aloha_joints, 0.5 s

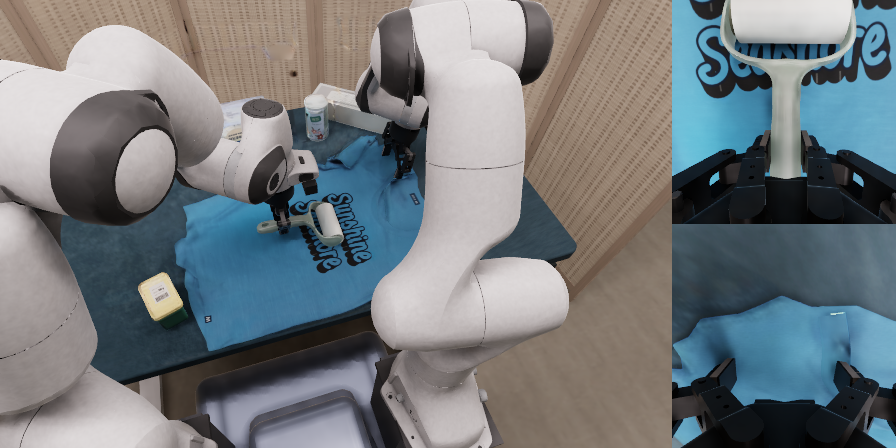R joints -10 34 -7 -116 23 144 10, 561 -391 11, -1 18 -98, -100 0 0, 85. L joints -42 15 5 -136 -1 152 8, 408 -57 72, 1 1 -100, -100 0 -1, 24. Camera -198 -10 861, 57 -17 -80, -29 -96 0
[-0.740, 0.270, 0.087, -2.372, -0.019, 2.652, 0.145, 0.28, -0.173, 0.588, -0.117, -2.025, 0.410, 2.512, 0.173, 1.00]

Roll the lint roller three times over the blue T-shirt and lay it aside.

[-0.849, 0.487, 0.051, -2.031, -0.005, 2.497, -0.032, 0.00, -0.177, 0.618, -0.109, -2.015, 0.418, 2.535, 0.162, 1.00]
